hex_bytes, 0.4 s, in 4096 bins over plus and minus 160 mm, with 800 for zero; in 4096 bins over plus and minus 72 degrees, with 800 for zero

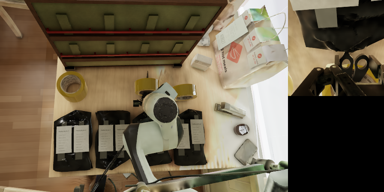R 129 870 213, -1 95 30, -100 0 -5, 53. Camera 899, 13 96 26, 99 -13 0

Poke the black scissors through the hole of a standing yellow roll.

7FF7FB800800800800415
